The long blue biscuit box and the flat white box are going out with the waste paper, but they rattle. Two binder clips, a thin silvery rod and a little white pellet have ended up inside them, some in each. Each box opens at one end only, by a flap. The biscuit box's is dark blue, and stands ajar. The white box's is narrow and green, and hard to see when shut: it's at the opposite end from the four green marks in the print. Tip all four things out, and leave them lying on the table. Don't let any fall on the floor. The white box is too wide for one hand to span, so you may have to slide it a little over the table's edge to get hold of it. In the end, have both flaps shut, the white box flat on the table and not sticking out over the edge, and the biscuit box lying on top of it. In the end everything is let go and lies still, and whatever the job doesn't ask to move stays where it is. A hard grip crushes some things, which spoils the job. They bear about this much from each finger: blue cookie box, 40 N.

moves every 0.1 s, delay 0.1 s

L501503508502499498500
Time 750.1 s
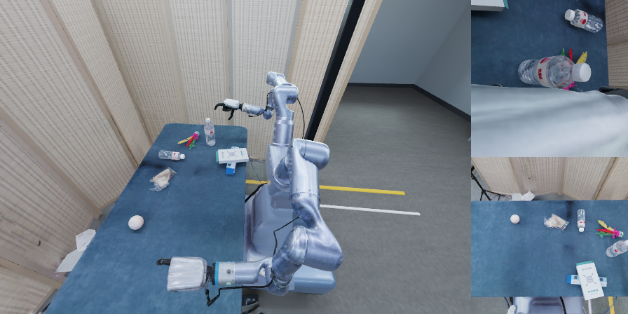C543 R480654525441574466420442512102e564595521 L454663298452577541415447499104e536596289

L502507516504498495500
L503513531509495491495
L504517542512493488495
L505521551515493485493
L505522553515492484493
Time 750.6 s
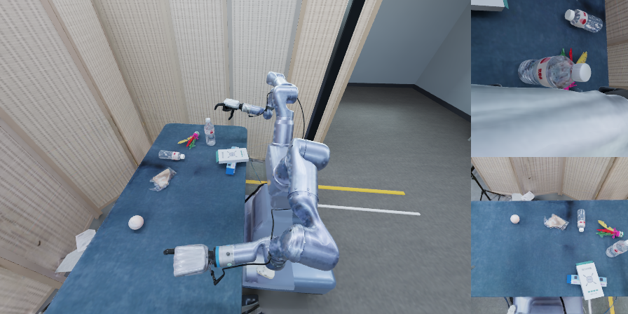C543 R480654525441574466420442512102e564595521 L456669312460578547409461486099e534595290

L505523555516492484493
L505523555516492484494
L506523555515492484493
L506521556516491485495
L511517555516491484493
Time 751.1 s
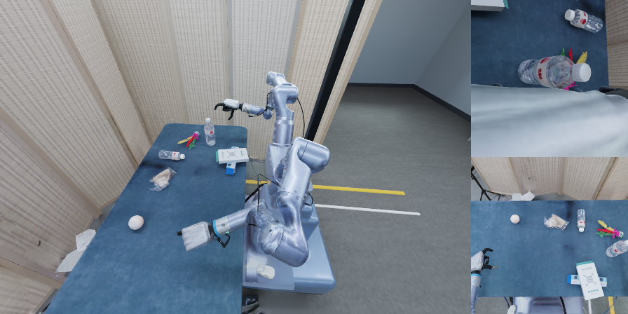C543 R480654525441574466420442512102e564595521 L459681339473573562406495466086e524603295

L516514554515492484495
L522508553515492484494
L527504552515492484495
L529502552515492484493
L530501551515492483495
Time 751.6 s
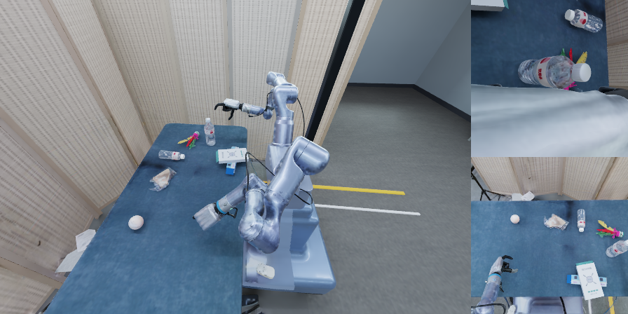C543 R480654525441574466420442512102e564595521 L469686365482561577416531456073e514614306

L531501552515492483494
L530501551515492484500
L530502552515492484494
L530502551514492484495
L529504552514493484494
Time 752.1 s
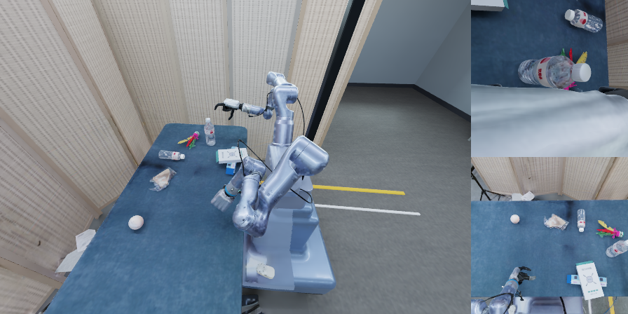C543 R480654525441574466420442512102e564595521 L484687391484543589437565457061e510625320

L527507553514493484500
L525509554514492484494
L524510555514493484495e498510525
L524510554514493485494e496505523
L524510553514494486500
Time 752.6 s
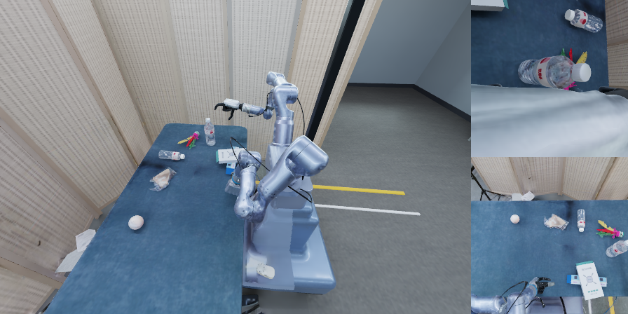C543 R480654525441574466420442512102e564595521 L496691418479525595465588469049e511634334

L526511554514494485494
L525510554514493484500e505509524
L523509552513492485495e492497522
L523509549512494487500
L519506537509497491500
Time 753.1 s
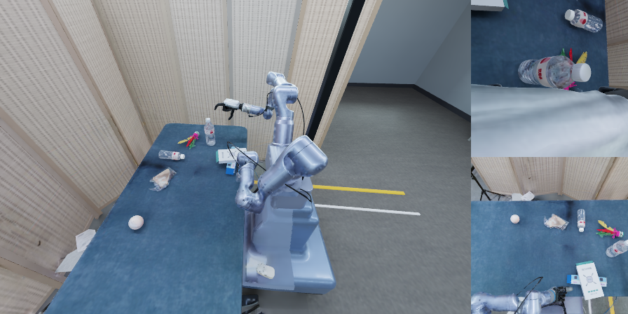C543 R480654525441574466420442512102e564595521 L507697444470509595493599489039e512637344

L514504525507498493500
L507502512503500497500
L503501503e495496503
hold
hold
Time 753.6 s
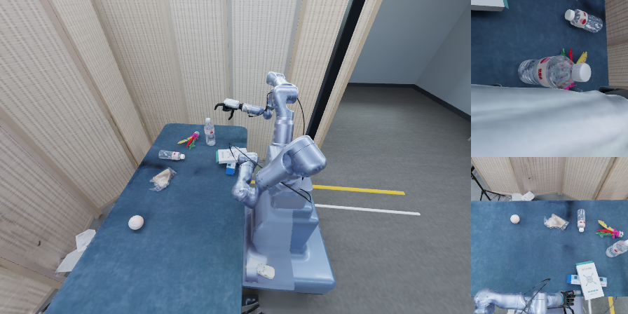C543 R480654525441574466420442512102e564595521 L512698453468504595501600497038e509635350

hold
hold
L497501510499500499500
L494502520498500499500
L493500527498500499500e486481534
L495499528498500499500e488479536
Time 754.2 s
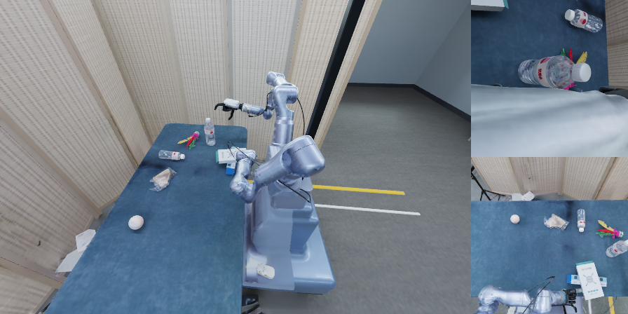C543 R480654525441574466420442512102e564595521 L510699457468506595502600494038e506633355

L496498517499501500495
L500498506500501500495
L499500500500500500493
L499500500500500500493
L499500500500500500493
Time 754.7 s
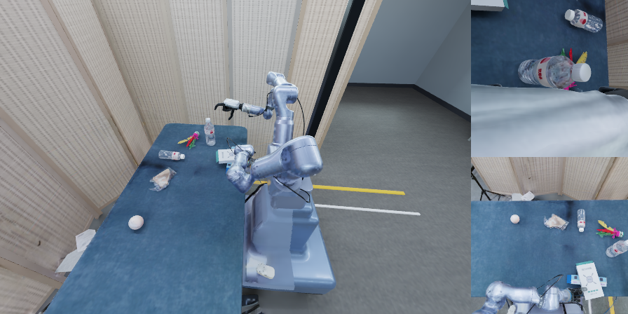C543 R480654525441574466420442512102e564595521 L509699463469508595503600492028e504628363

L500499500500500500493
L500499500500500500493
L500499501500500500493
L500499501500500500495
L500500500500500500495
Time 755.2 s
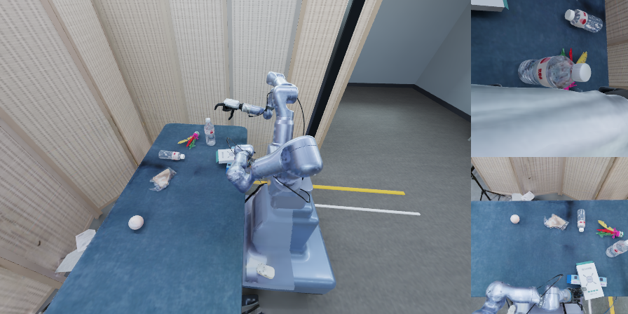C543 R480654525441574466420442512102e564595521 L508699463469508595502600492022e503628364

L500500500500500500507
hold
hold
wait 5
L500492499
L500484499500499500500
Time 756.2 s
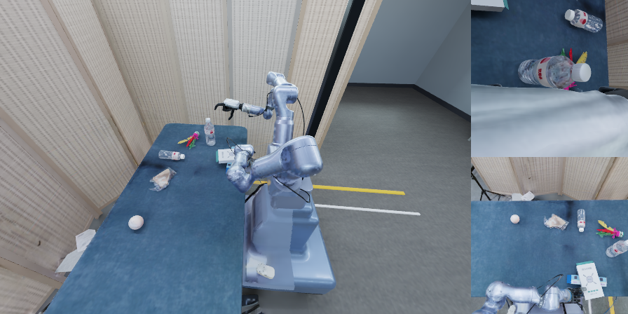C543 R480654525441574466420442512102e564595521 L508699463469508595503600492022e503627363

L496474489502494499500
L494469479502491498500e482481479
R503505494500500498500 L489473463502485498500e484484466
R505510489501501495500 L487477453503481497500
R511521478501501490500 L483485449504479496500
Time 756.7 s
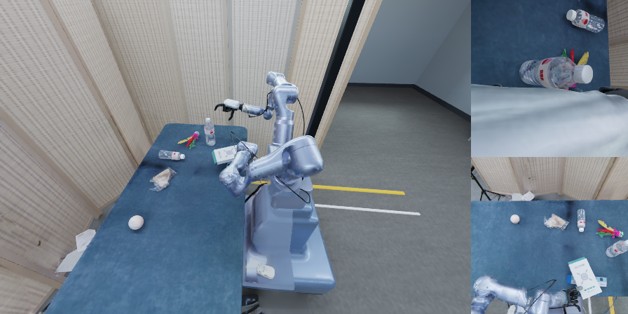C543 R480655524443575467419443512102e564596521 L506685452451507587509600497022e498622353

R515529470502502487500 L477489450504478496500
R518534464502502485493 L471497452504478496500e514504453
R518536462501502484493 L466503454504477496500e516502456
R518536461501502484494 L463506454503477496500
R517536460500502484500 L464507456504478495500
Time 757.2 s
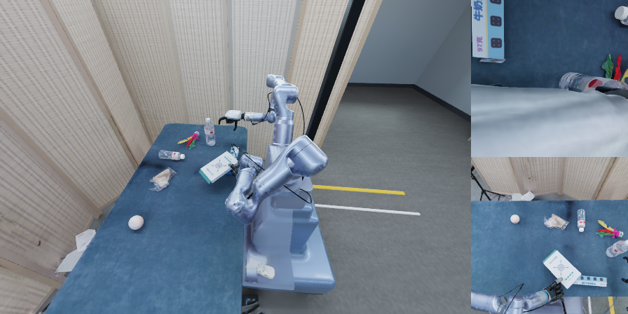C543 R488671508463589474407465512096e563600521 L492683427421507560516598510022e505626329

R517536460500502484495 L462509458504478495500
R517535460501502485500 L460510459504477496500
R517533462501503486500 L461510461504478496500
R516532463500503486500 L463511463504479496500
R511524473500502490500 L473508473503484497500
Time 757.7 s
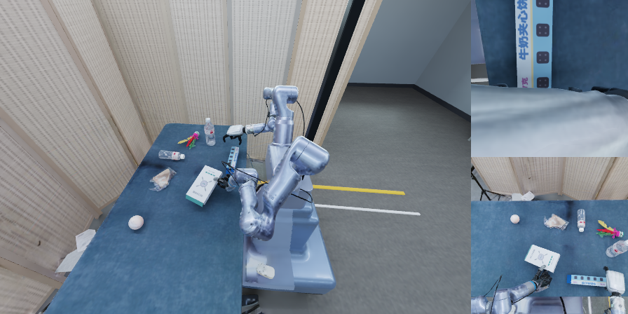C543 R497689488489597479401492514090e560616516 L473688407404512526518596524022e515628316

R507515481500501493500 L482505482502490498500
R503507492500501497500 L492501493502496499500
R500502496 L497500498
hold
hold
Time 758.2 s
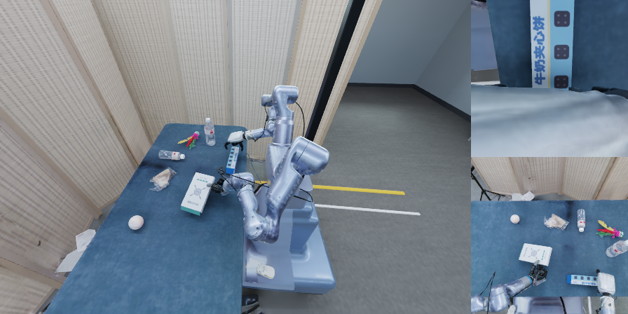C543 R500694482497598479401500515090e558624512 L466689400402514514517594528022e519628314

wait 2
R499511501 L498499500501498500500
R499524501 L496498500502496499500
R500530500 L492496500505492499500
R501529499500498499500 L489495500507488499500
R501517499500498499460 L487494500508487499500
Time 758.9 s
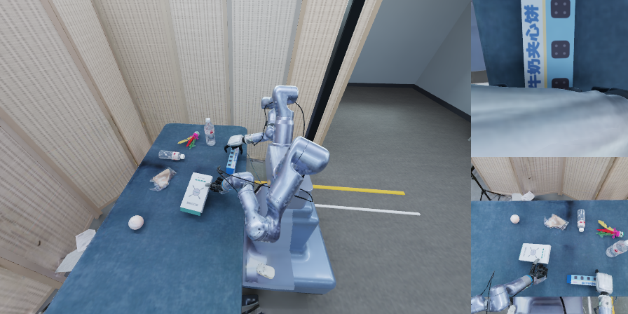C543 R499703483496598479401499516090e557627510 L464688400401514506516593535021e520630314

R501505498500499499460 L486494500508486498500
R500501499500500500476 L487492499509488498500
R500501499500500500489 L489490499510490499500e505503500
R500500499500500500489 L493486497512493499500e505495489
R500500499500500500490 L497482496512497501500
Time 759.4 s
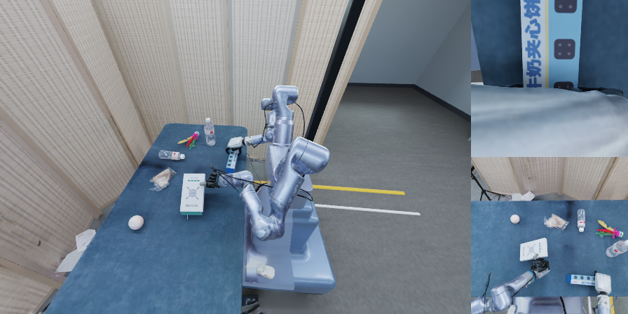C543 R499706483497598480401500515050e557629509 L457684400402518488509585553021e525635316

L500482495512499500500
L500482496512500500500
L500485505508500500500
L501489514505500500500
R498494500 L501493526501500500500
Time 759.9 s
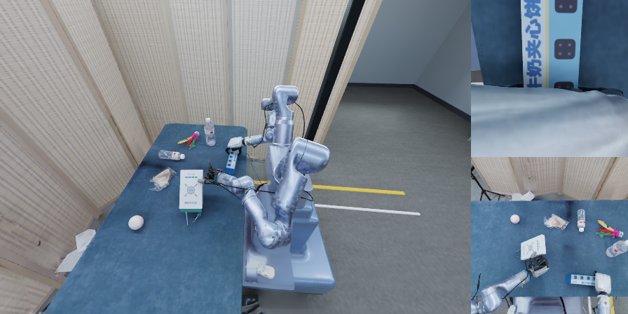C543 R500706482497598480401500515050e557628509 L457676400403520489508574567021e528632311

R495487500501499500490 L501496532498500500500
R480479502503496501490 L501498537497501500500e479511533
R467475503505493501490 L501499538497501500500e475505534
R453477502507490501490 L501499540496501501500
R445482502508489501490 L501500542497501501500
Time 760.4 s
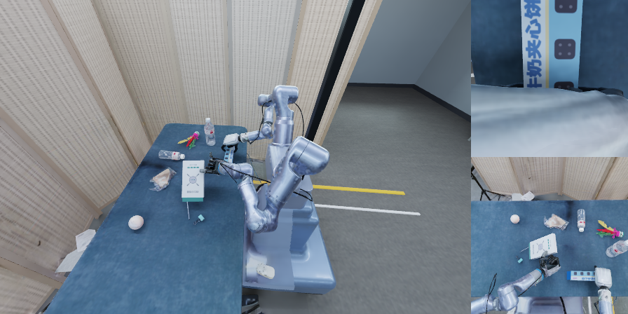C543 R490698482499599485400500507050e550623511 L457674416403520488508576564021e520637325

R441483501508488502490 L501500534500501500500e482498528
R441483502509488502490 L502499526503500500500e484493515
R442483502509488501490 L500495509509501501500
R442483501509488501490 L501494496514501501500
R444484501508488501490 L499495484517500500500
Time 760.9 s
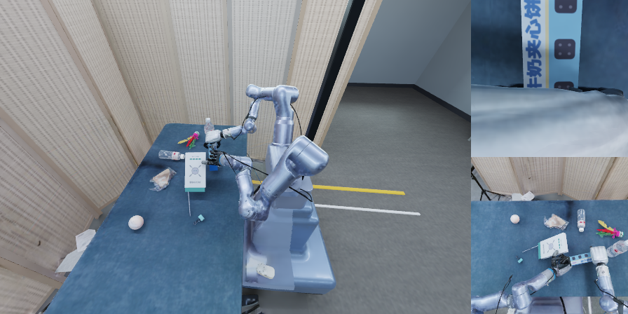C543 R461691483499600500401499486050e532611510 L457673428403521491508570570021e516637333

R447484500508489501490 L500494482519500500500e520496465
R461487501506492501490 L500494481519500500500
R473491500504494501490 L501494481519500501500
R487496501502497501490 L501494481519500500500
R495497500 L501494482519500500500
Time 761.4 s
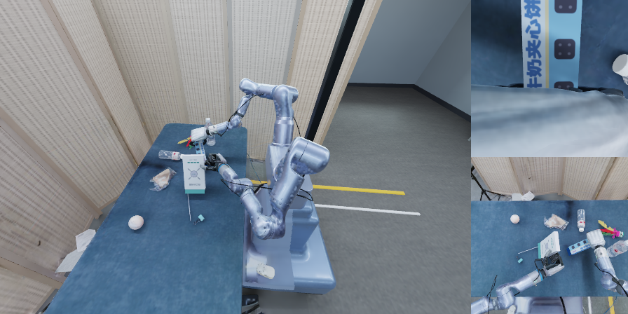C543 R441686483497600510404500471050e522602506 L457670419403522498508543590021e526637318

L501494482520500499500
L501494482520500499500
R499499502 L501493482519500500500
R499499502 L501493483520500500500
R500499501 L502492485520500500500
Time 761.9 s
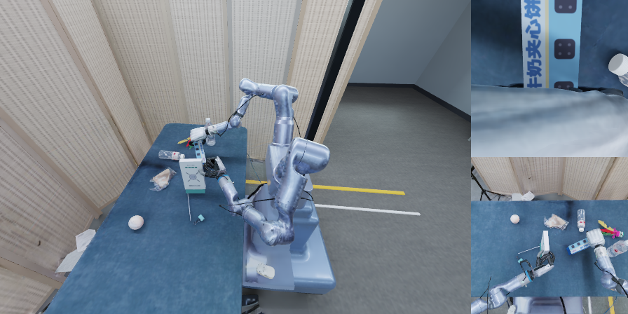C543 R441685483497599510405500470050e522602506 L456667410403522506508510599021e531636314

L502492486520500500500
L502493495516500500500
L502493504511501501500
L502493516506501500500
L500495522
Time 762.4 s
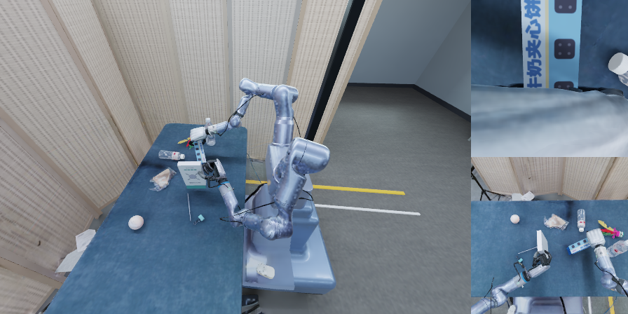C543 R441685483497599510404500470050e522602506 L457664407403519511508484598021e532640320

L501496521e491501508
L501498515e490499505
L501500508
L501500503
hold
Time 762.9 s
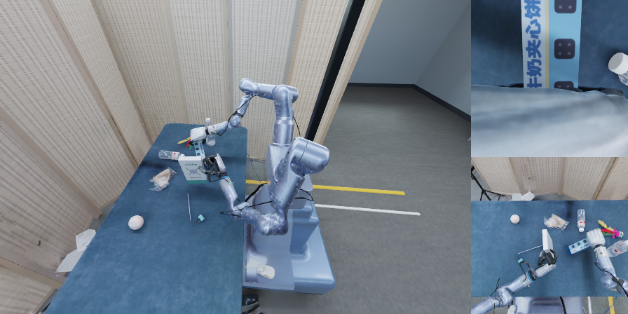C543 R441685483497599510404500471050e522602506 L457662413403520511508482598021e529641323

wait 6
R501498498502500500490 L505501498
R501496495505500501490 L510502496500501500500
R502491488510500503490 L519504491500503501500
R504489483514500505490 L526504488500504501500
R505488480515500505490 L531505486500504500500
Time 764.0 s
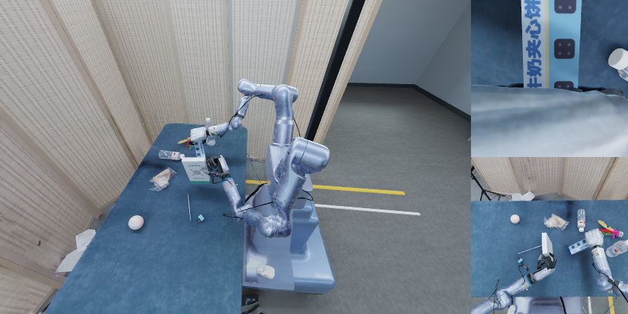C543 R442682481494597522404500471050e519603503 L463663412403519514511482598021e531641321

R505487481516500505490 L532505485501504500500
R505486480516500506490 L533506485501504501500e508494487
R505487479516500506490 L533506485500504501500e507494488
R506487479517500505490 L531506485500504499500
R505486481517500505490 L530505486500504500500
